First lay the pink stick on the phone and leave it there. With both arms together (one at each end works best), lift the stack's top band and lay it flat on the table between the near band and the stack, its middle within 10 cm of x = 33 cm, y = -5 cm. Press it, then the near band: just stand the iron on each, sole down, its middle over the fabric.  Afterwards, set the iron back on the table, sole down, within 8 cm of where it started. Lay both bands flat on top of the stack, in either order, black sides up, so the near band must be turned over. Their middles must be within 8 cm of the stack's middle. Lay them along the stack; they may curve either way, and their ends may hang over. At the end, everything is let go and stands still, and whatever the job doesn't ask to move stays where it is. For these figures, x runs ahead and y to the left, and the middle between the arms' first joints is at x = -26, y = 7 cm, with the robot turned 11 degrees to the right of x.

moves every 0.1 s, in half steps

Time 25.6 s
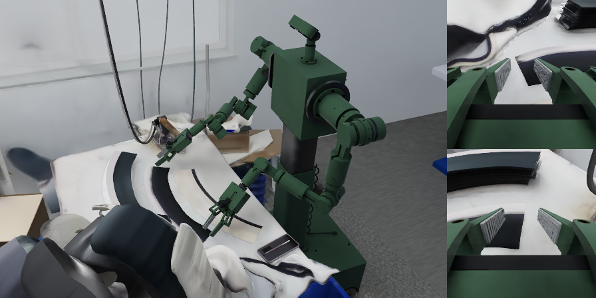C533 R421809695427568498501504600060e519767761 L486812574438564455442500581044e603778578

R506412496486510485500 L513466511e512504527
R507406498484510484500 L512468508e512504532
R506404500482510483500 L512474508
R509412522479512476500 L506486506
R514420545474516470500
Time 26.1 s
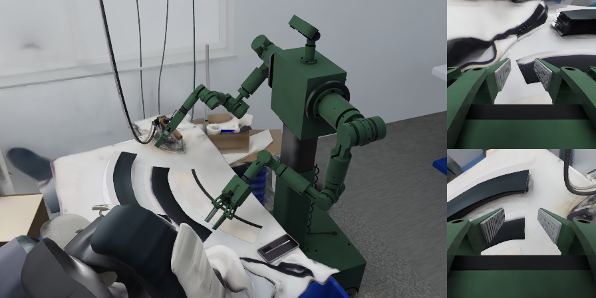C533 R424785699442581493516519597060e510759755 L489805575438564455442500581044e604778583

R517446567473518469500 Le512502519
R519470585473520469500 Le514502522
R520486594473520469500 L502504501
R522496596473518469500
R521498598474518470500
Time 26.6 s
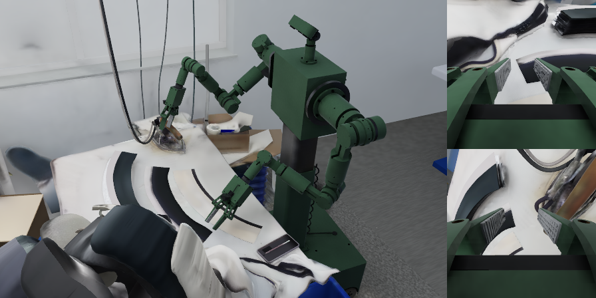C533 R430780723467592478541535584060e503756762 L489805576438564456442500581044e605779585

R519498598474518470500
R519498598474518470500 Le512502521
R517498597474520470500 Le511502523
R504506586478518473500
R492510578478514478500
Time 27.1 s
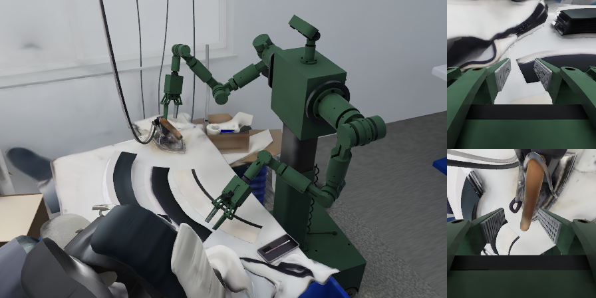C533 R434780749488591460565538566060e498752774 L489805576438564456442500581044e606779587

R485514562483512481500
R477516549488510485500
R487508525494504494500
R498500506 Le507500511
Le507500511
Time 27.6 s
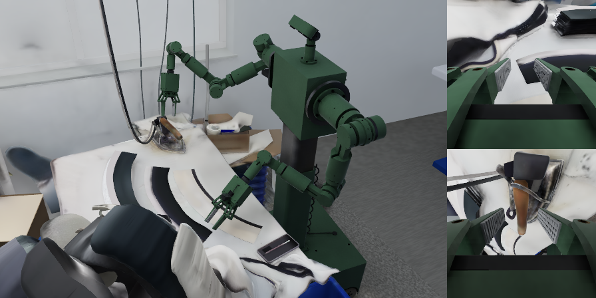C533 R431783757493588454571537560060e495749781 L489805575438564455442500581044e607779589

hold
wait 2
R499520489
R496540480
R498546476
R498546476
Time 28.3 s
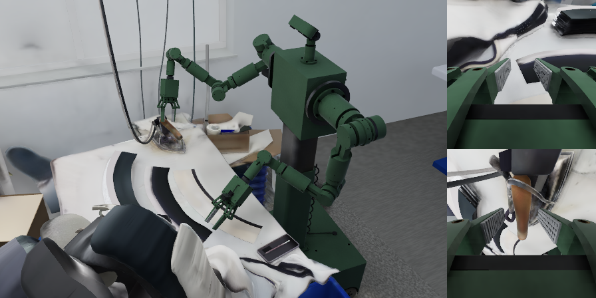C533 R430791752493588453571537560060e498753779 L489805575438564455442500581044e607779589

R498540480
R499532485
R501516492
hold
hold
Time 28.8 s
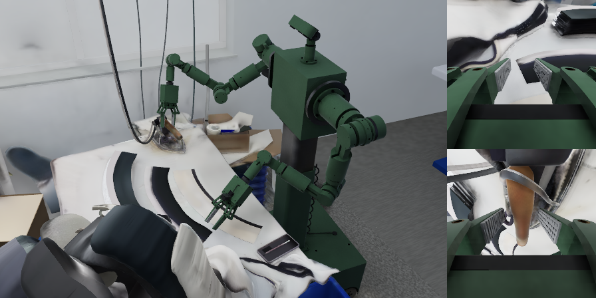C533 R430796750493588453571537560060e500755778 L489805575438564455442500581044e607779589

hold
R500500500500500500460
R500500500500500500460
R500500500500500500460
R500500500500500500468
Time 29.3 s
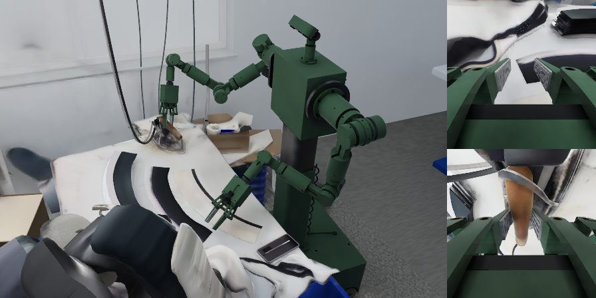C533 R430796750493588454571537560033e500755778 L489805575438564455442500581044e607779589

R500500500500500500468
R500500500500500500468
hold
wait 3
R500478500
R499456497
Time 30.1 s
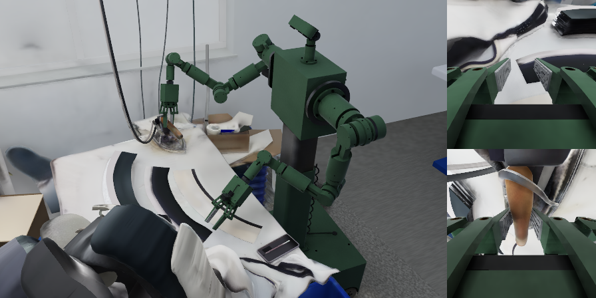C533 R431793750494589454572536560033e500755777 L489805575438564455442500581044e607779589

R494454468499518502490
R496462444500534500490
R498476425500540500490
R497486418499544502490
R501492418499540502490
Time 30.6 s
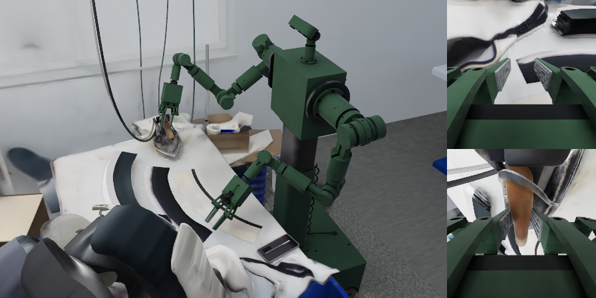C533 R429786733478589460588536531033e504758762 L489805575438564455442500581044e607779589

R501496424499540502490
R500498426499538502490
R502498429500536500490
R501498424498538499490
R500498420499540502490
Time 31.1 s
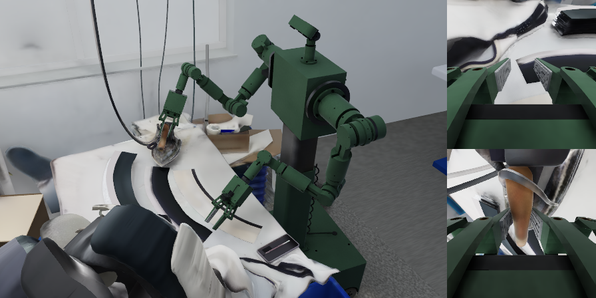C533 R429786713464589471593536494033e514760744 L489805575438564455442500581044e607779589

R501498424500538500490
R501498430500536500490
R499500423499540502490
R500504413499544502490
R500508413500542500490
